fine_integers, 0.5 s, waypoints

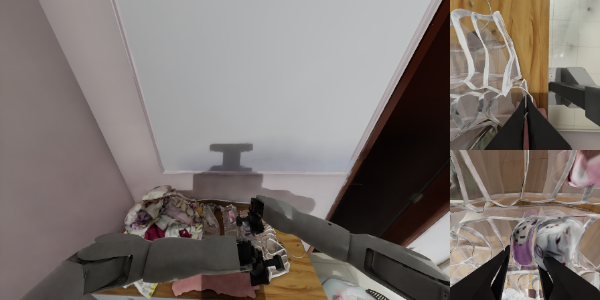R 580 -84 66, -1 3 -100, 100 7 0, 45. L 387 -92 67, 0 -44 -90, -100 0 0, 3. Base. Camera 147 65 800, 89 1 -45, 1 -100 -1
57956,-8396,6564,-21239,-22792,-313,4532,38746,-9174,6690,19642,-19750,4600,268,0,0,0

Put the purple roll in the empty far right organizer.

57895,-8286,6408,-21140,-22901,-287,2279,38746,-9174,6690,19642,-19750,4600,0,-6,-3,-4
